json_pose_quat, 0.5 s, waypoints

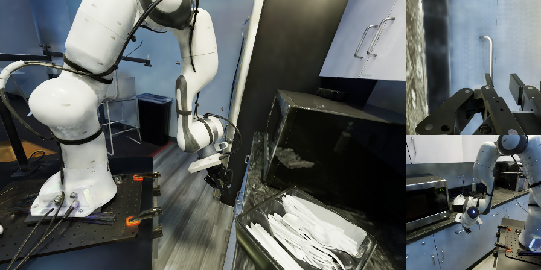R 494 -37 -50, 39 -49 -78, -65 46 -61, 27. Camera 190 -509 431, 31 87 -39, 95 -28 12
{"arm": {"position": [0.494, -0.037, -0.050], "rotation": [0.073, -0.408, 0.852, -0.321], "gripper": 0.027}}

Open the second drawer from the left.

{"arm": {"position": [0.535, -0.077, -0.123], "rotation": [0.081, -0.400, 0.846, -0.342]}}
